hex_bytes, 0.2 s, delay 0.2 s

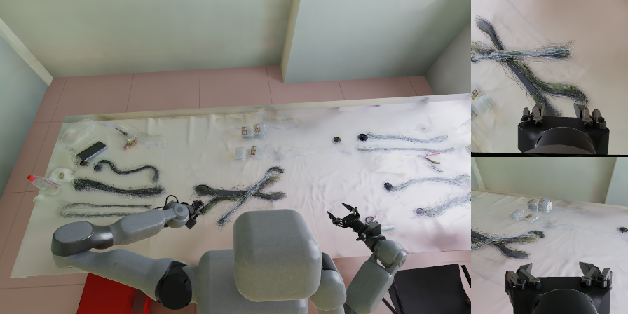R 449 1177 354, -37 56 74, 90 1 44, 89. L -215 1234 374, 18 91 37, -68 39 -62, 59. Camera 1393, -2 88 48, 100 2 0

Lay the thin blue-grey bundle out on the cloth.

8008008008008008000008457BD86C7A283D9B45BB
